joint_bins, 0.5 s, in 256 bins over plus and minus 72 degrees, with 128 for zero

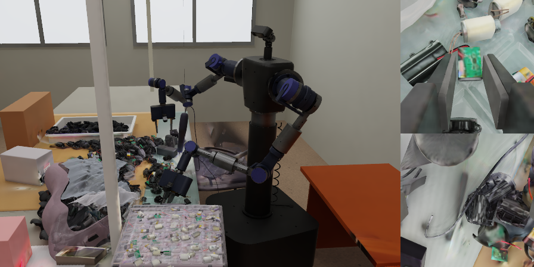R joints 122 -43 -95 -101 57 124 -59, 412 -466 117, -1 2 -100, 100 1 -1, 90. L joints 59 94 -61 -73 26 91 -75, 617 301 20, 55 34 -77, 54 -84 1, 20. Camera 940 1675 892, -32 -88 -34, -94 34 0

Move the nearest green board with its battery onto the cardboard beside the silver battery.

128 128 128 128 128 128 128 254 128 129 129 122 128 134 130 49
